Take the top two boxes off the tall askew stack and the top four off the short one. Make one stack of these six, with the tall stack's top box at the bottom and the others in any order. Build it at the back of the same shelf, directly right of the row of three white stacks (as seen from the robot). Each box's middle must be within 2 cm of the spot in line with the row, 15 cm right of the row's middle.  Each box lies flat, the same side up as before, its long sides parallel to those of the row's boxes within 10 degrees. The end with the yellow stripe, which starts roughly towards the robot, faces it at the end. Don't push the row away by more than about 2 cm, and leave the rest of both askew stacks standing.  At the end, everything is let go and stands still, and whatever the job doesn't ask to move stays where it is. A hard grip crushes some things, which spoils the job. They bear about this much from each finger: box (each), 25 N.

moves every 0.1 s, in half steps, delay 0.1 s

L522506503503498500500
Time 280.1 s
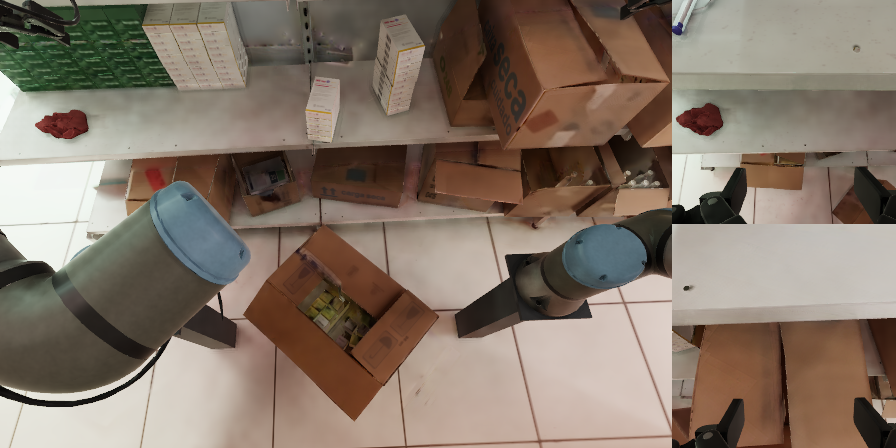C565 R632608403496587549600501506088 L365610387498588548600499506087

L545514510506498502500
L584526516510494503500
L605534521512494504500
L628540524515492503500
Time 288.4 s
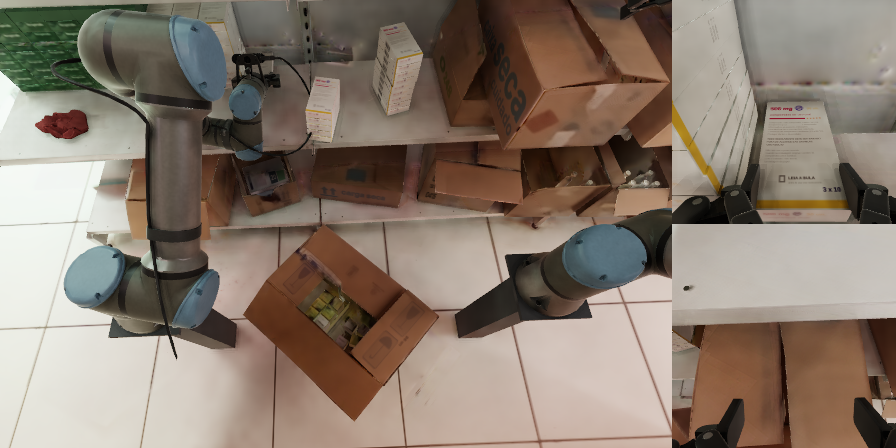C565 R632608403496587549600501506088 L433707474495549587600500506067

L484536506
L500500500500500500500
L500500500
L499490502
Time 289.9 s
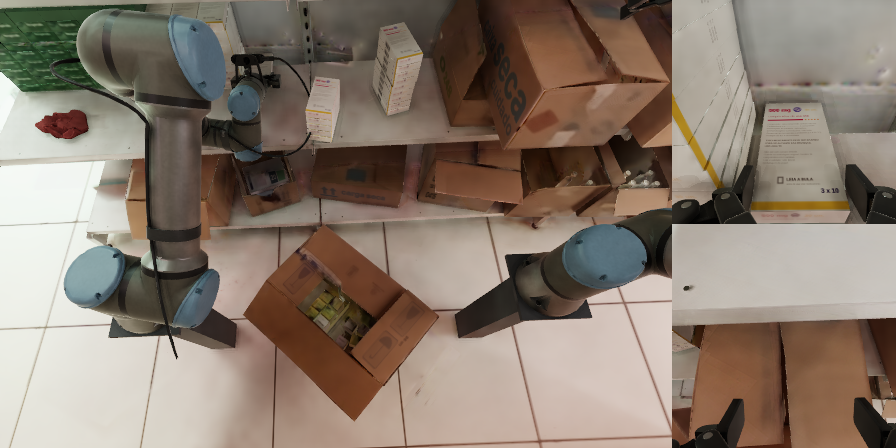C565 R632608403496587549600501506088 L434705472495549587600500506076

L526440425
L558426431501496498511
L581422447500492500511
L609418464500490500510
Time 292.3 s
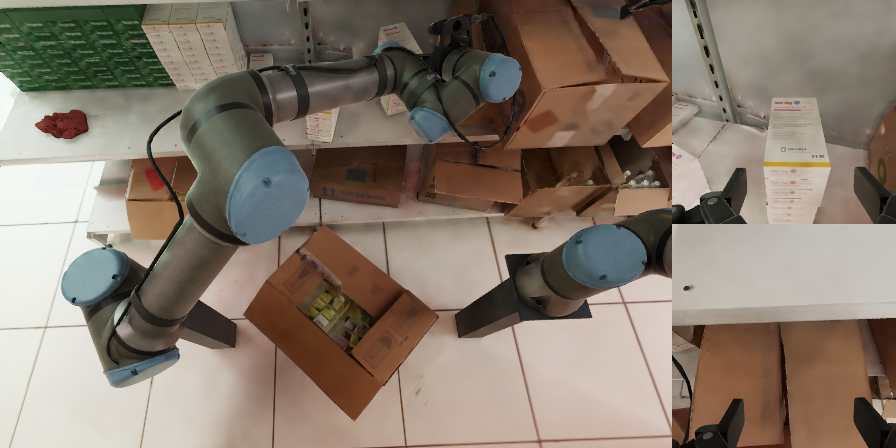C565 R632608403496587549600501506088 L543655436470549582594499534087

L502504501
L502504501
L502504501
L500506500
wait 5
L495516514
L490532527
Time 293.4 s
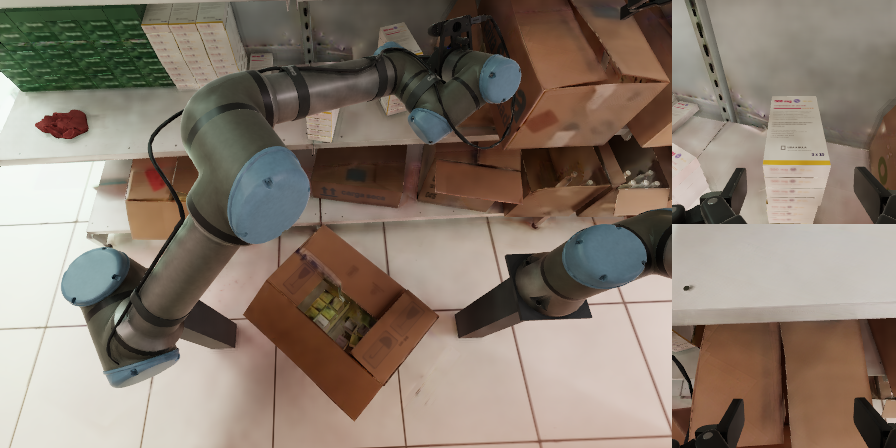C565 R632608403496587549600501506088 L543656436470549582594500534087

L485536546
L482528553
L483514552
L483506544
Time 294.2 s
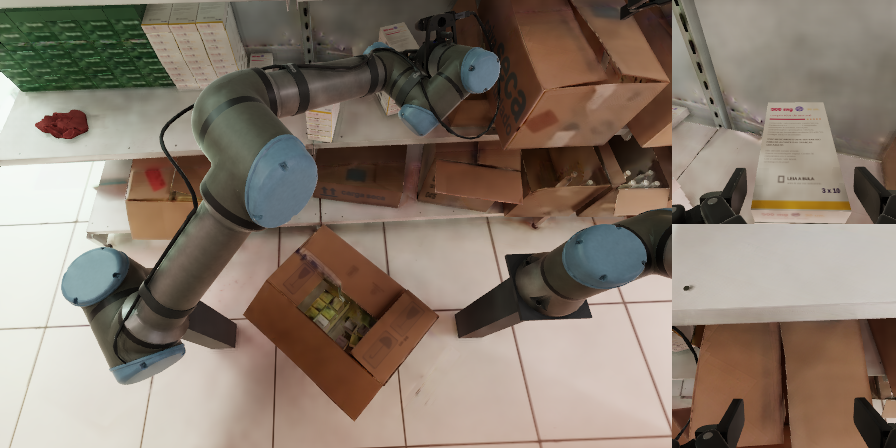C565 R632608403496587549600501506088 L539662448470549582594500534087

hold
L500498500499502502480
L500498500499502502480
L500498500500500500481
hold
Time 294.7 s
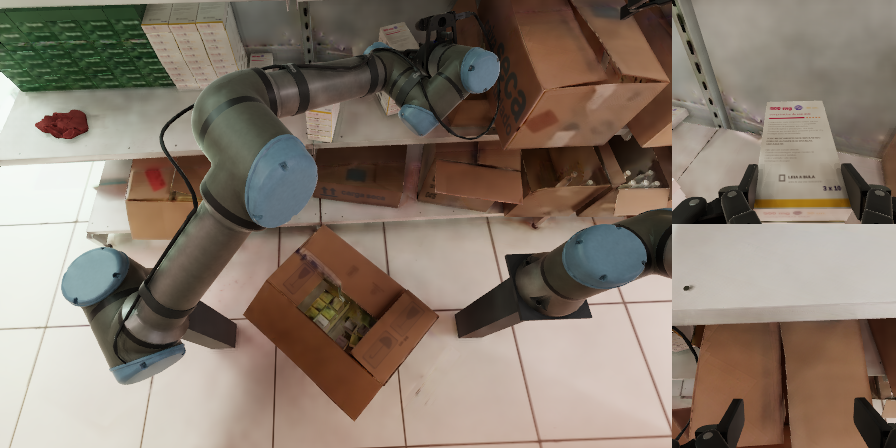C565 R632608403496587549600501506088 L539662448470550582594501534068

L493476500
L487456501
L444454507500504500500
L404468511500508500500
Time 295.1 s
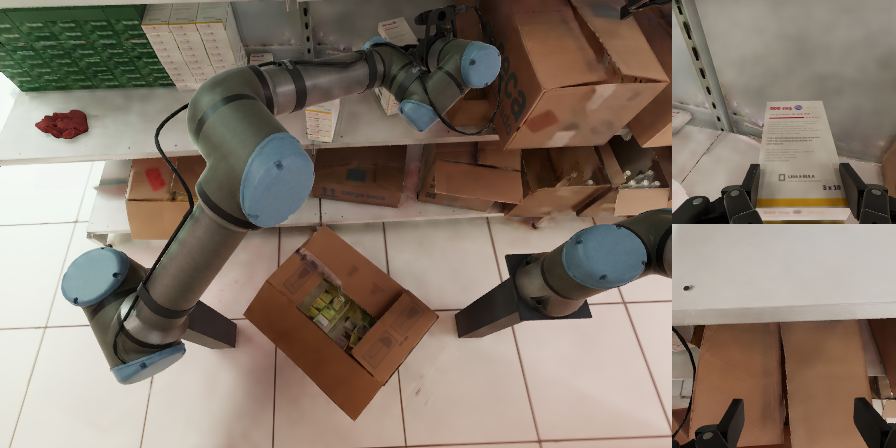C565 R632608403496587549600501506088 L536657449471550582594500534067

L370480514500512500500
L368482514500512500500
L364490516500514500500
L364492516500512500500
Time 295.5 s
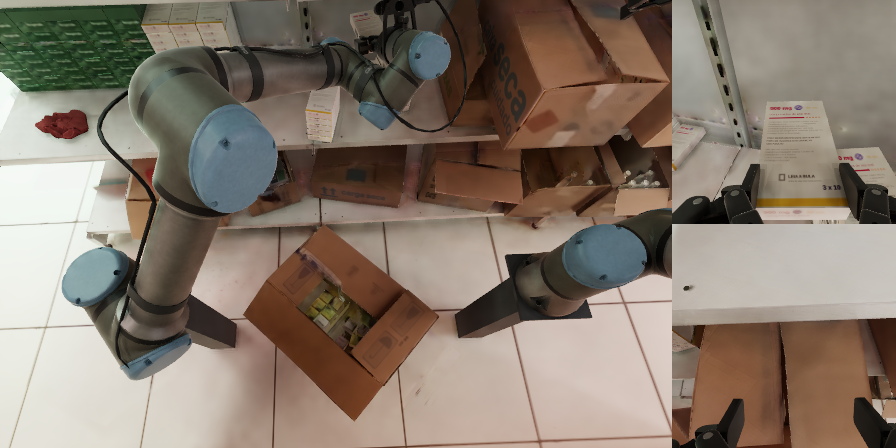C565 R632608403496587549600501506088 L511655452477550584596500526067

L364508519500512500500
L366520520500512500500
L373542523500512500500
L381552523501512498500
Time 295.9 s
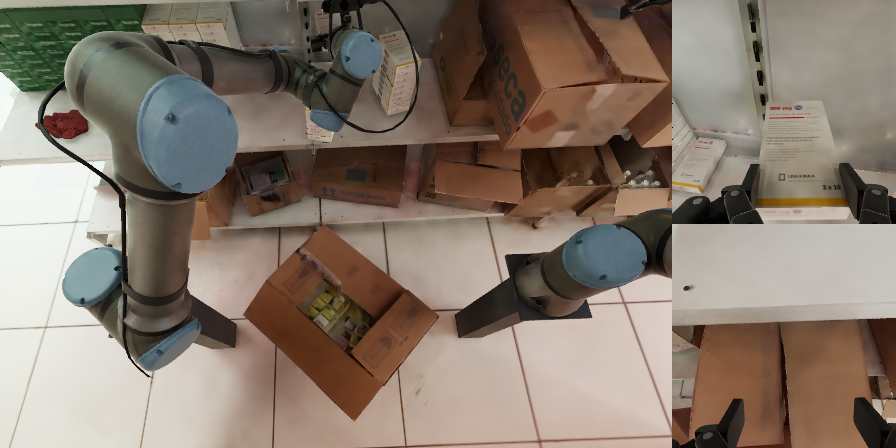C565 R632608403496587549600501506088 L487658455484550585598500519067

L388572526501510498500
L393580527500510500500
L403594527499508502500
L408602526499508502500
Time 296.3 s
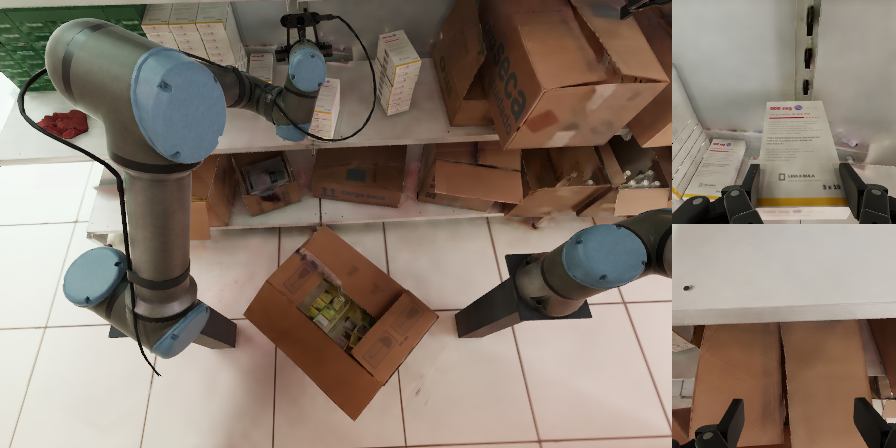C565 R632608403496587549600501506088 L469670460489549586599500513067

L421602525500508500500
L428600525500506500500
L450576519
L465558512500502500500
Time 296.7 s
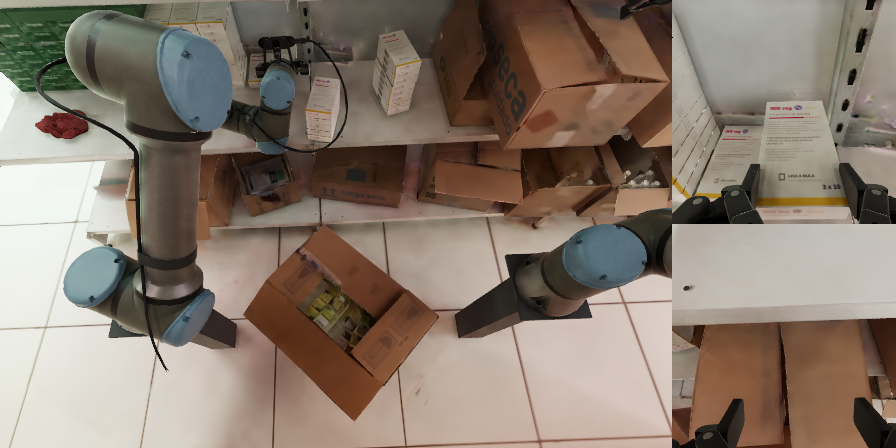C565 R632608403496587549600501506088 L453690465492549587600500509067

L485526504
L493514500
hold
hold
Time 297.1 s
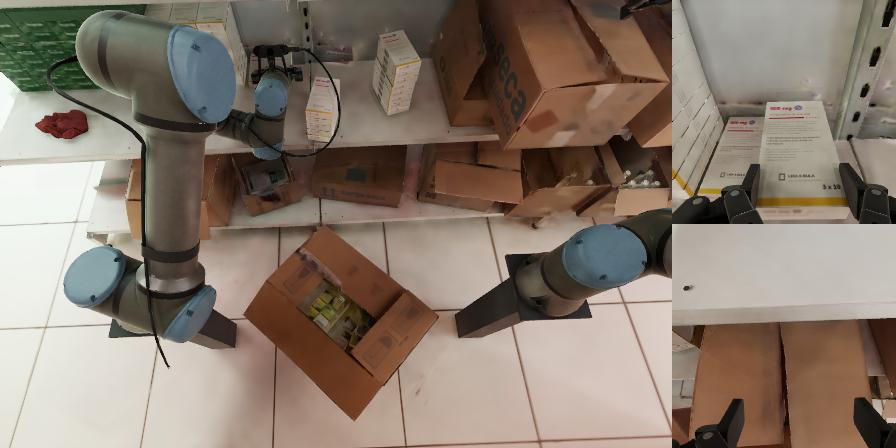C565 R632608403496587549600501506088 L451693465493549587600500508067

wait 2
L479504509
L460506518
L432512530
L421516535
L428522530
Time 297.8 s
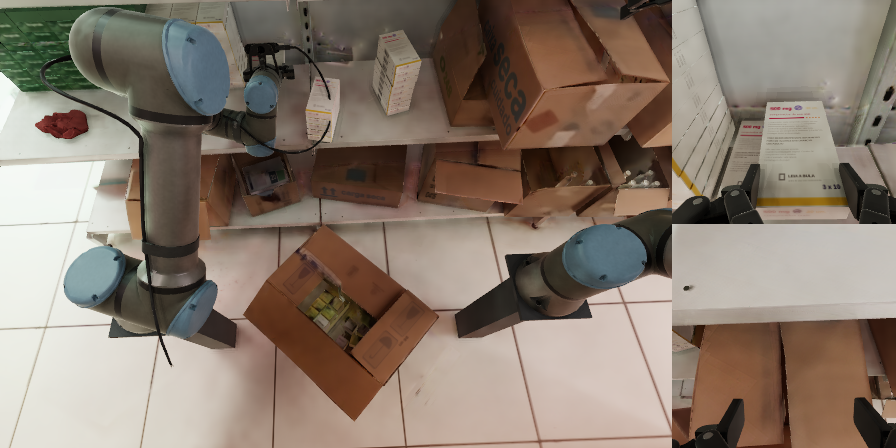C565 R632608403496587549600501506088 L441694470493549587600500508067

L449524520
L473530510
L485530507
L495520504
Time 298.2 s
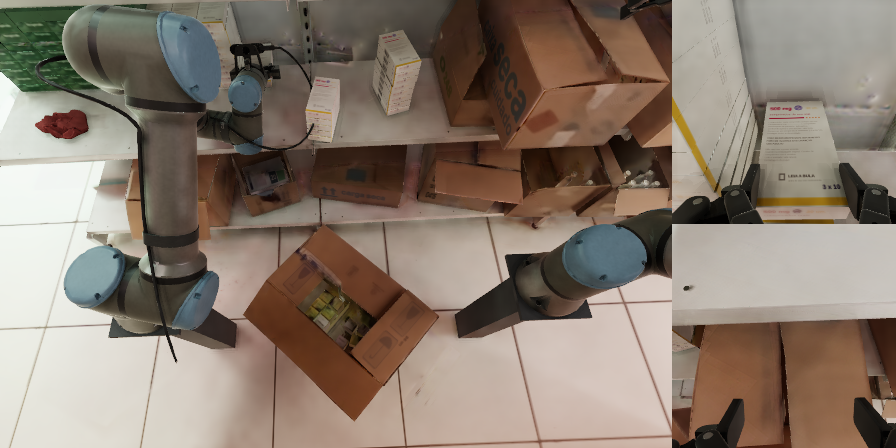C565 R632608403496587549600501506088 L434699473493549587600500508067

L499508502
hold
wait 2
L500502500499502502509
L500500500499502502509
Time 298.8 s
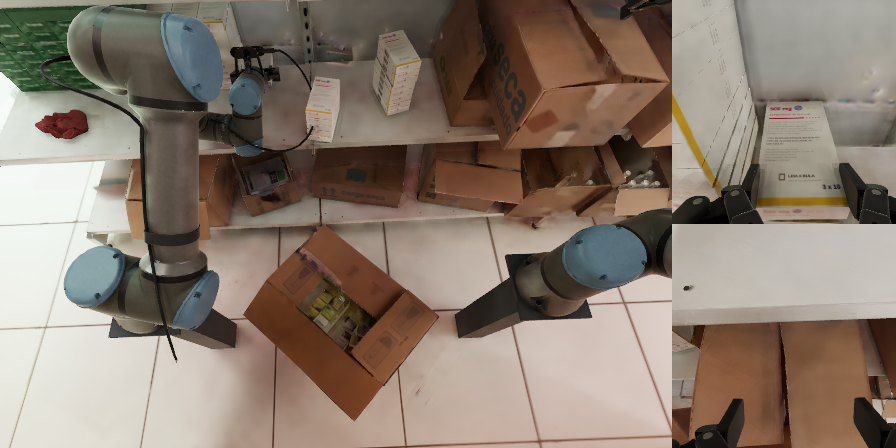C565 R632608403496587549600501506088 L434700473493549587600500508067

L502488480500500500508
L504472459
L514452429
L521442415
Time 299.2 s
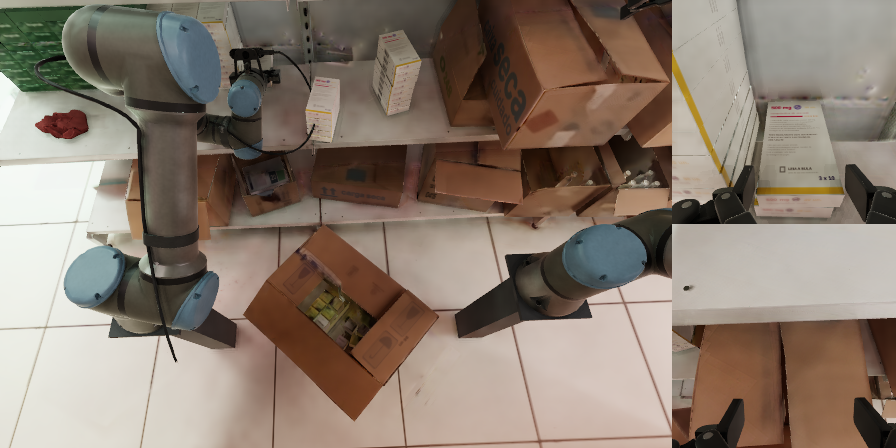C565 R632608403496587549600501506088 L435697466493550587600500508075

L546436403500506500512
L565436401500510500512
L585440401500512500511
L589442401500512500500
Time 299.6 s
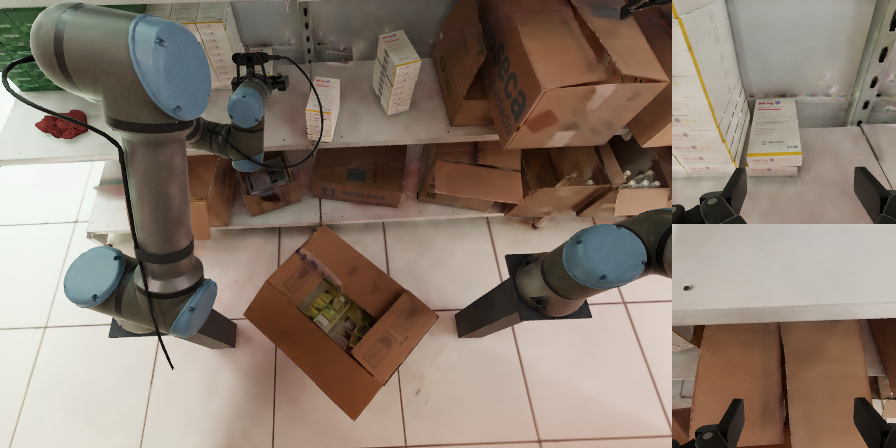C565 R632608403496587549600501506088 L446686448497550587600500503087

L595448400500514500500
L595452400500514500500
L597464397500514500500
L600474397500514500500
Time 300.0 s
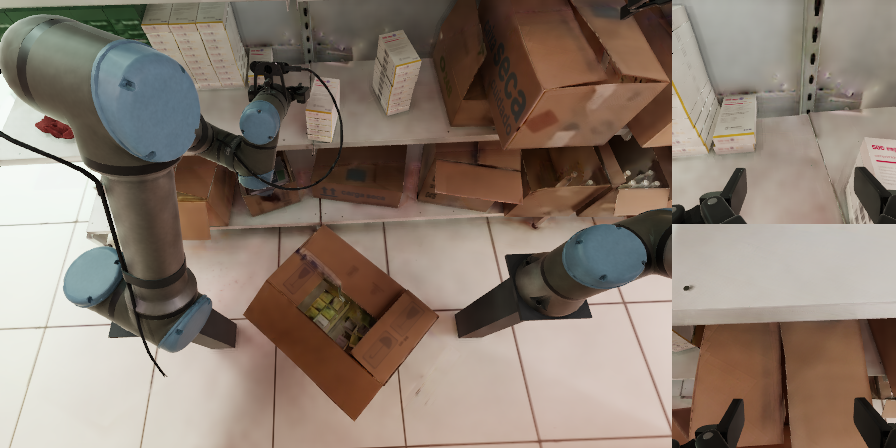C565 R632608403496587549600501506088 L464677430505550587600500495087

L595494400499512502500
L591506405499512502500
L567512430500508500500
L546514449500508500500
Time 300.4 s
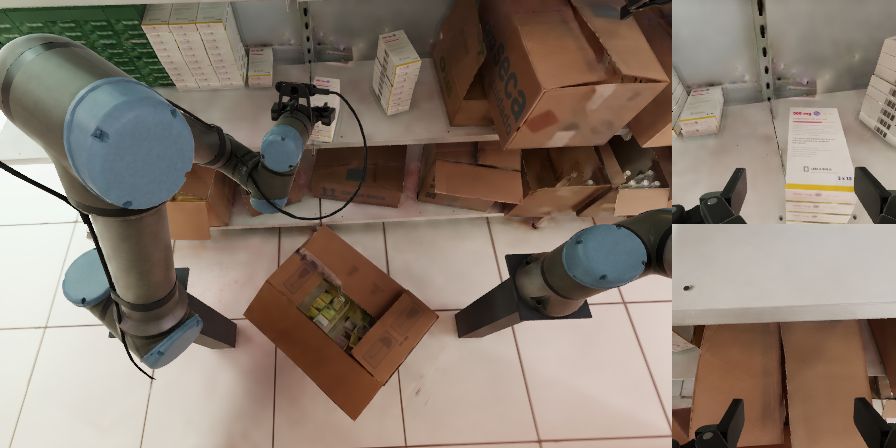C565 R632608403496587549600501506088 L480677413511550586599500487087

L519510477
L508506489
hold
hold
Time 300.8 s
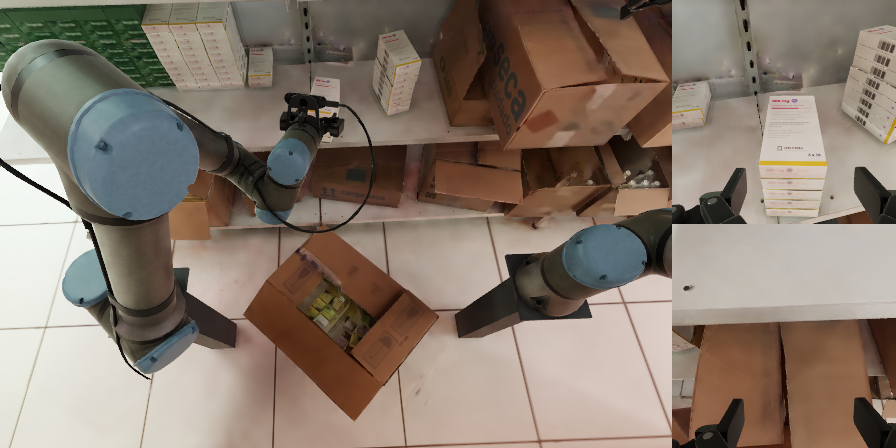C565 R632608403496587549600501506088 L483678410513550586599500485087

hold
L500516514
L499532529
L503536548500502500500
L505526555
L506514553
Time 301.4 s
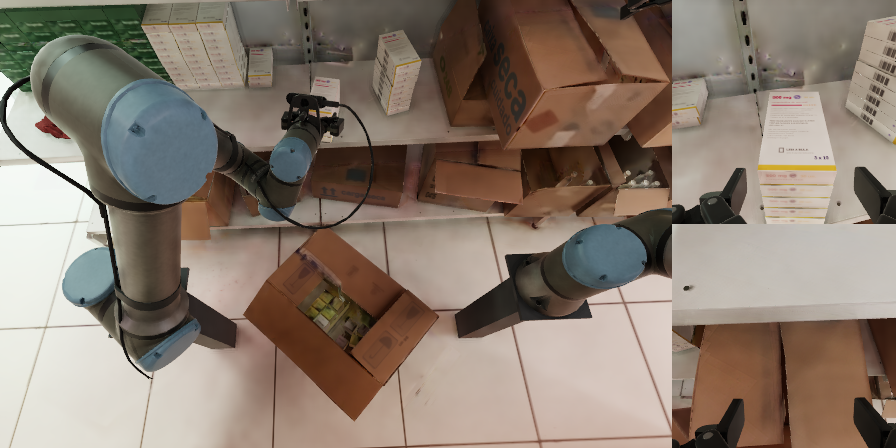C565 R632608403496587549600501506088 L483683416513550586599500485087

L507506546
L505502528
L504502512
hold
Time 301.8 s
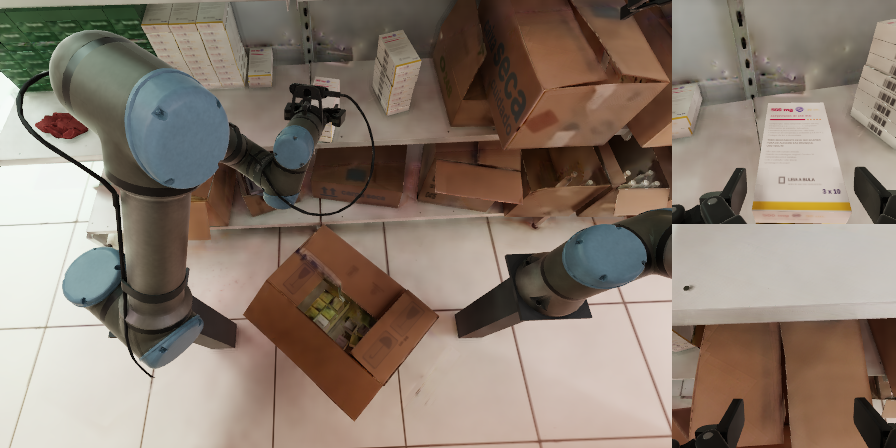C565 R632608403496587549600501506088 L484684423513550586599500485087

hold
hold
hold
L500498500500502500479
L500498500500502500479
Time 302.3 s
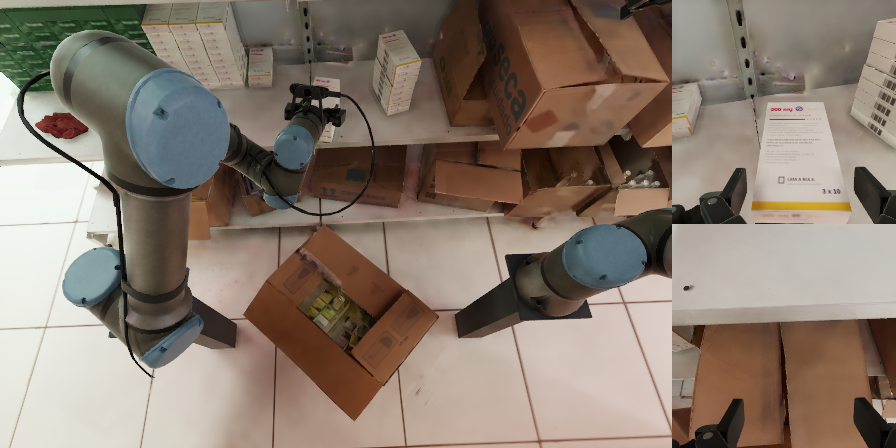C565 R632608403496587549600501506088 L484684423513550586599500484086

L500498500500500500481
L500498500
L494478505
L490458510500498500500
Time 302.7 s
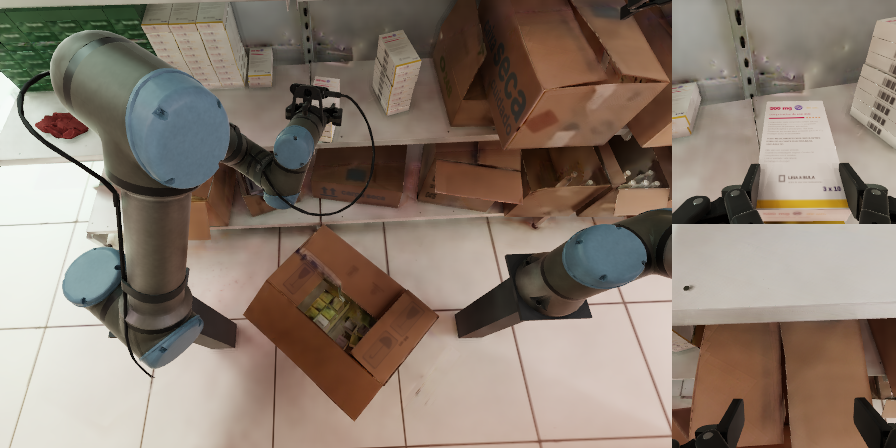C565 R632608403496587549600501506088 L484684423513550586599500484066

L459462544500492500500
L432482575500486500500
L408504602500482500500
L410512603500480500500
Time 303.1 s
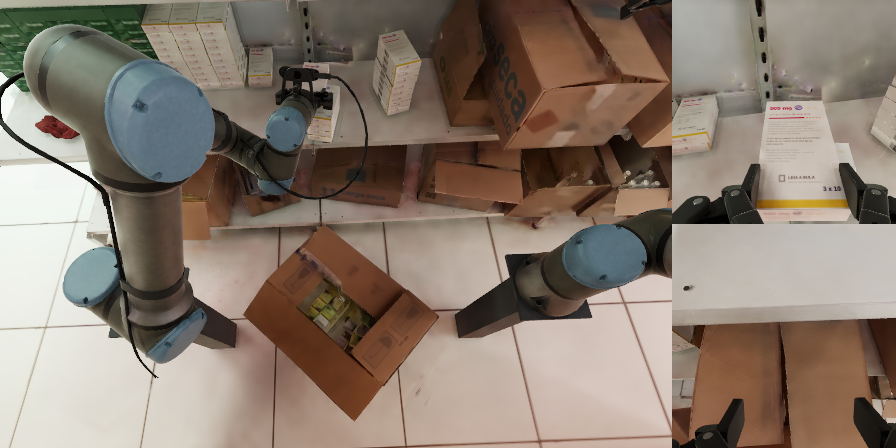C565 R632608403496587549600501506088 L474679434507550586600500492066

L414524608500482500500
L417530610500482500500
L428538606499486502500
L435538599500486500500
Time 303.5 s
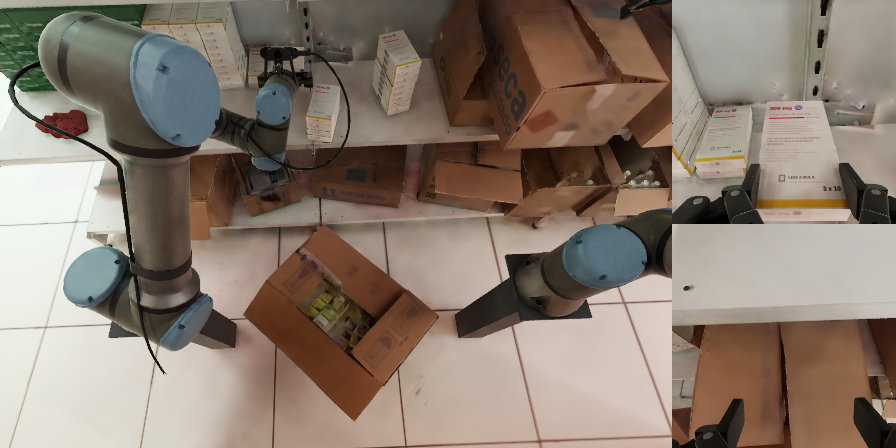C565 R632608403496587549600501506088 L458683454497549587600500503066

L455532574498492499500
L467526553498494499500
L485514524
L495510511
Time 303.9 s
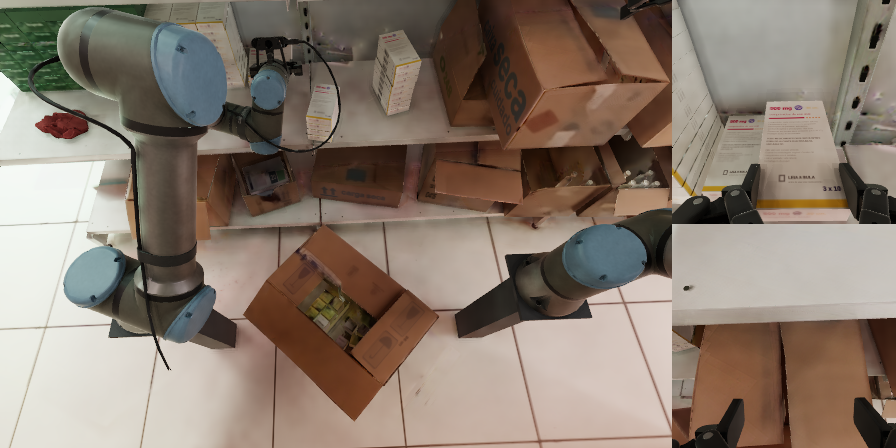C565 R632608403496587549600501506088 L452687465494550586600500507066

hold
hold
hold
hold
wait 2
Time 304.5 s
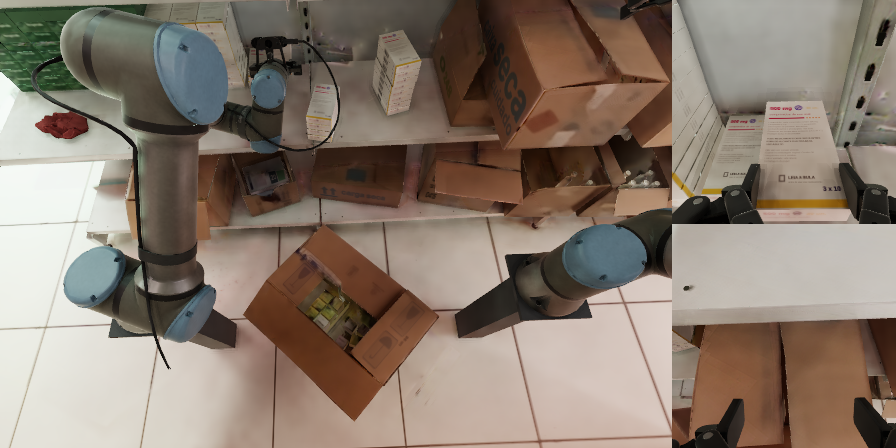C565 R632608403496587549600501506088 L452688466493550586600500508066

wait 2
L479502509
L458506517
L430510529
L421514532
L430520529
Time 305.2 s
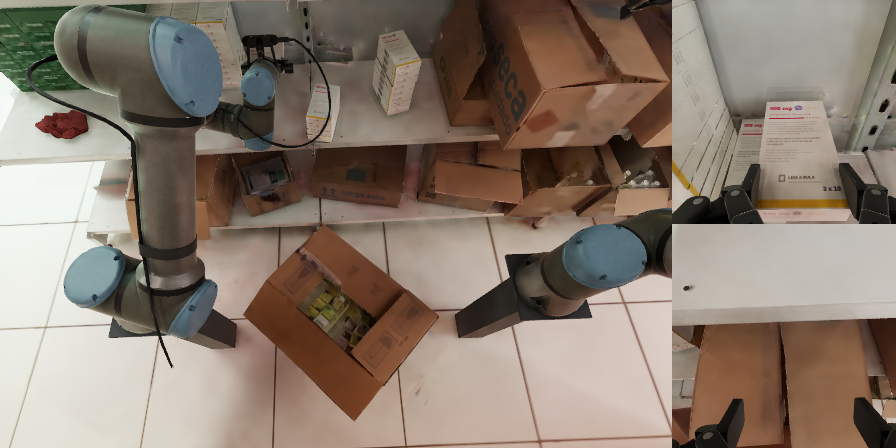C565 R632608403496587549600501506088 L441689470493550586600500508066

L449524520
L473528510
L483528507
L496518502
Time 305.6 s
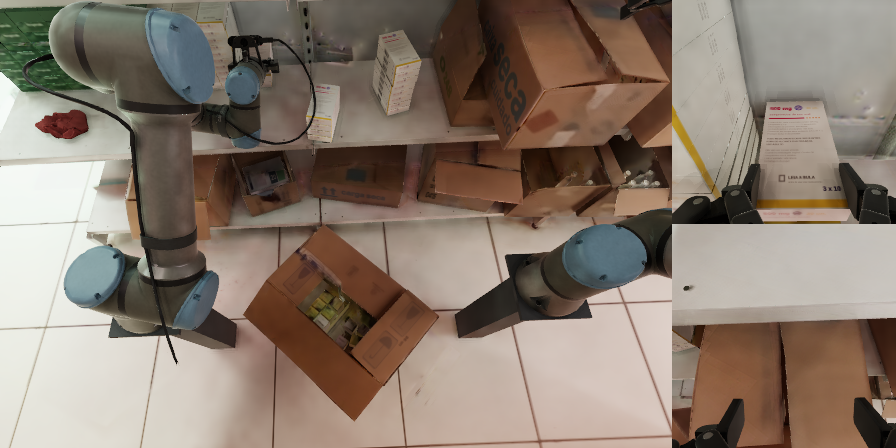C565 R632608403496587549600501506088 L434694473493550586600500508066

L498506503
L500498500
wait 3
L500498500500500500509
L500498500500500500509
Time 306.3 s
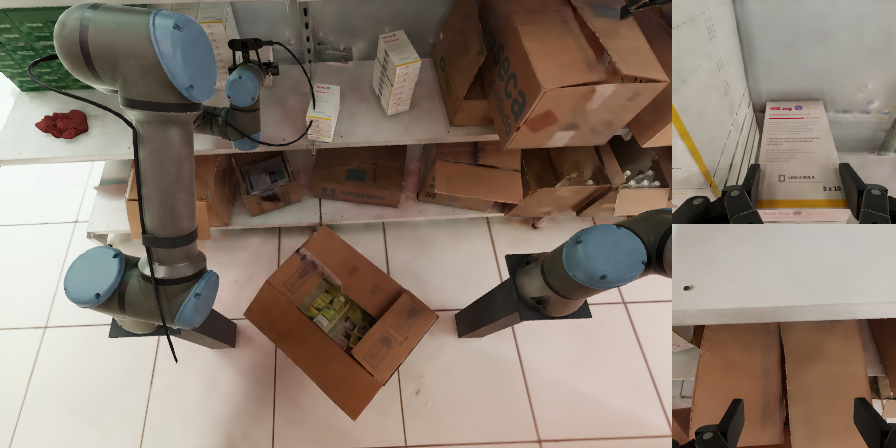C565 R632608403496587549600501506088 L434695473493550586600500508067

L502486480500500500508
L504474459
L514458432
L522450417500502500500
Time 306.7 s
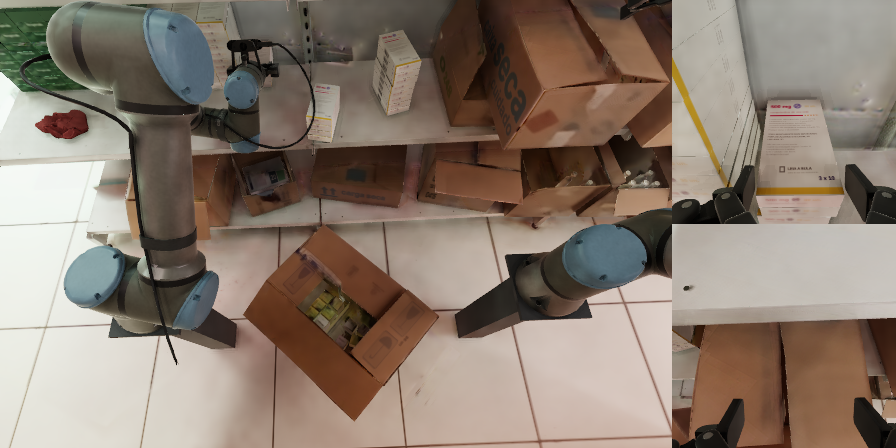C565 R632608403496587549600501506088 L435692467493551586600500508075

L546452403500506500512
L563462400500510500512
L586472396502512501511
L592474398502512501500
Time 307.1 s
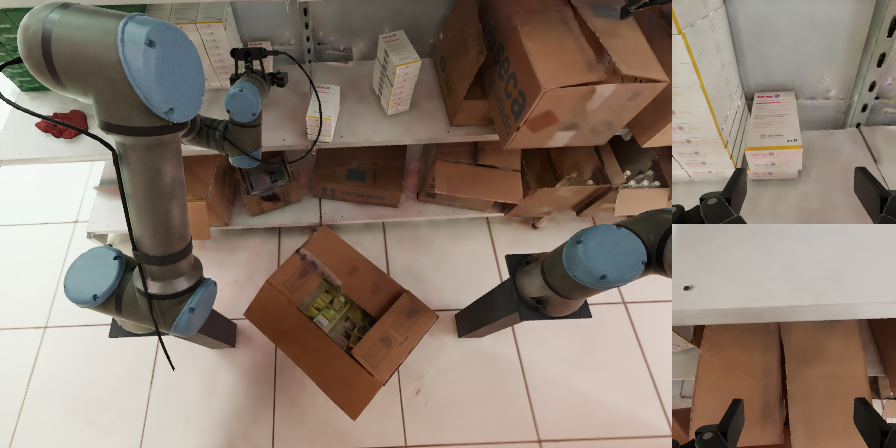C565 R632608403496587549600501506088 L444685451497551586600500503087

L597480397500514500500
L596484399501514498500
L597492397501514498500
L597496397501514498500
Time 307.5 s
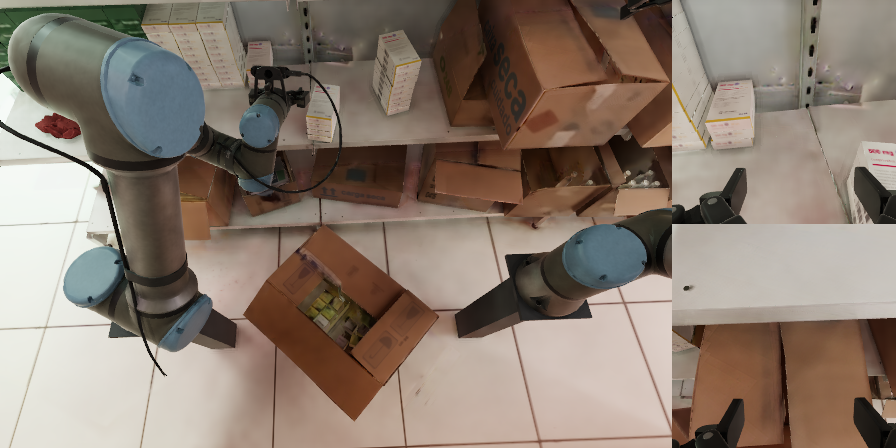C565 R632608403496587549600501506088 L464682429506550586600500493087

L591504403500514500500
L585510408500512500500
L563512432500508500500
L545514451500506500500
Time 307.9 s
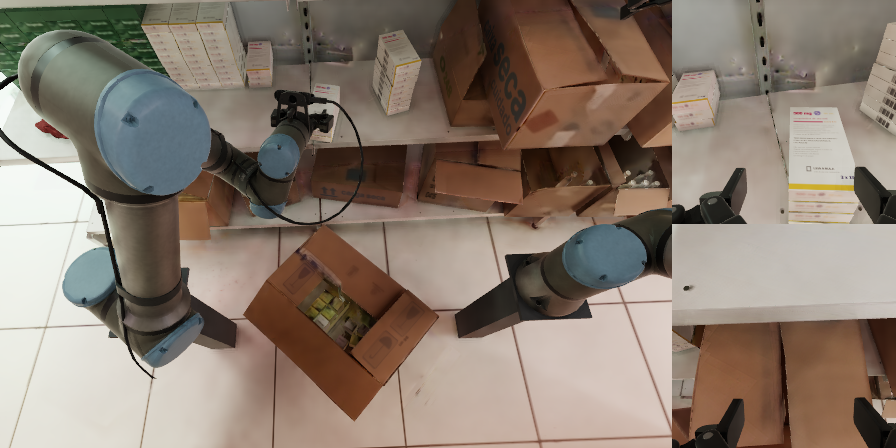C565 R632608403496587549600501506088 L479683413513550586599500485087

L519510479
L509506491
hold
hold
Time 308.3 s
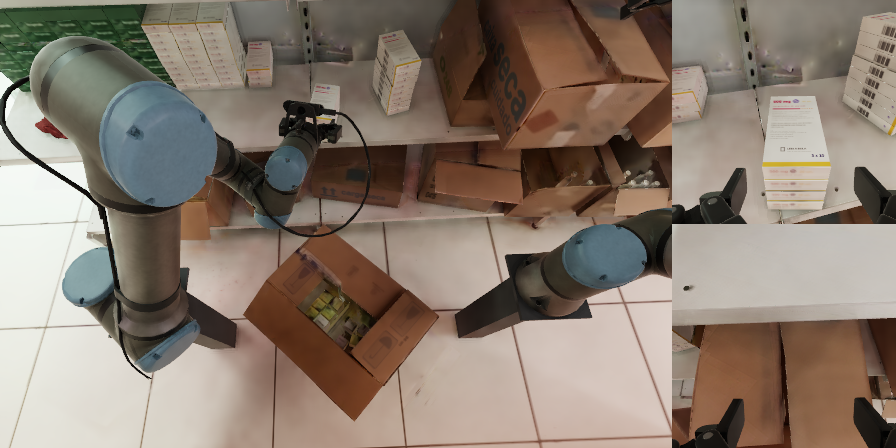C565 R632608403496587549600501506088 L482684410514550586599500484087

hold
L502518514
L506532526
L508536545
L509526553
L509514553
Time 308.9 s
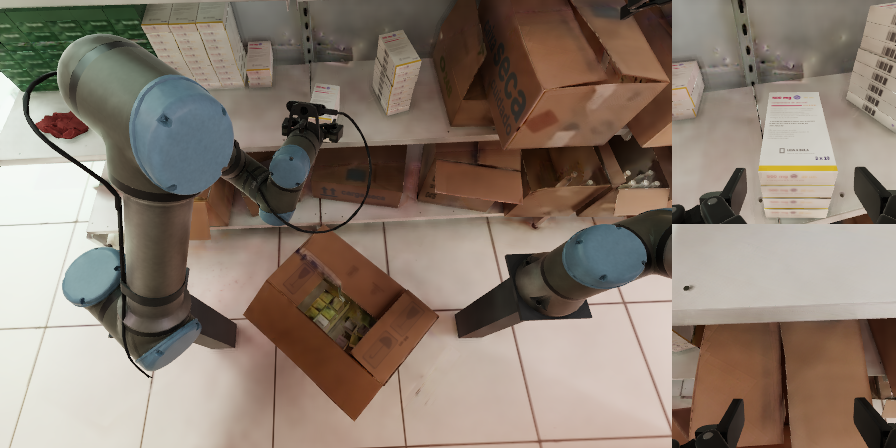C565 R632608403496587549600501506088 L483689417514550586599500484087

L508506545
L504502525
L502502511
hold
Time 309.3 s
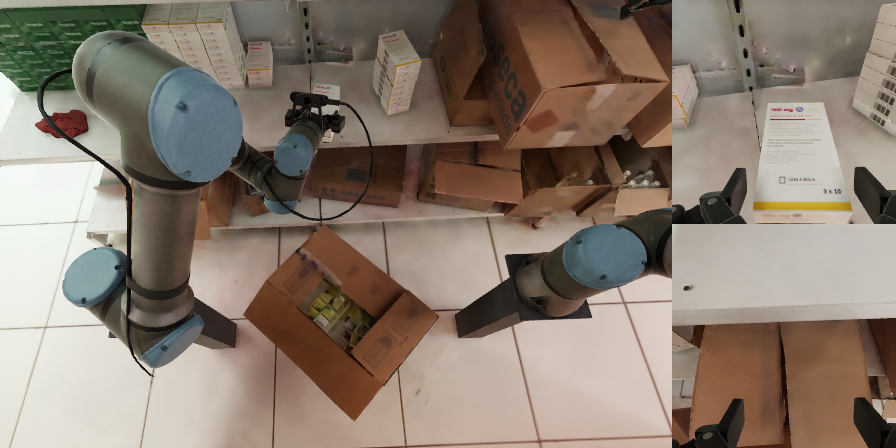C565 R632608403496587549600501506088 L484690422514550586599500484087

hold
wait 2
L501500498500500500479
L500500500500500500479
L500500500500500500481
